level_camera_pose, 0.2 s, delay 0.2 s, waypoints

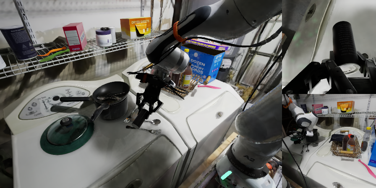R 23 457 471, -34 77 -54, -84 0 54, 40. Camera 557, 1 58 81, 100 -3 0
R506614368466577446416500554040

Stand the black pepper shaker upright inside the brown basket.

R516607383479588458411501546001
